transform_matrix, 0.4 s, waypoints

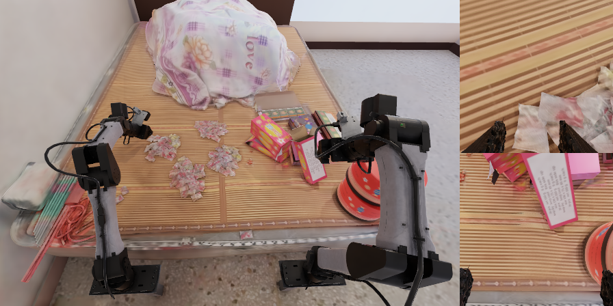R 273 -354 310, 47 -1 -88, 1 -100 2, 94. L 628 360 56, 60 -26 -75, -39 -92 1, 39. Camera -102 -9 801, 62 -4 -78, -3 -100 2
right matrix: 0.885 0.010 0.466 0.273 0.018 -1.000 -0.013 -0.354 0.466 0.020 -0.885 0.310; gripper: 0.094
left matrix: 0.695 -0.389 0.605 0.628 -0.286 -0.921 -0.264 0.360 0.660 0.010 -0.751 0.056; gripper: 0.039

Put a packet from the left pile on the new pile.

right matrix: 0.885 0.010 0.466 0.273 0.018 -1.000 -0.012 -0.354 0.466 0.019 -0.885 0.310
left matrix: 0.767 -0.327 0.552 0.628 -0.268 -0.945 -0.188 0.366 0.583 -0.004 -0.812 0.022
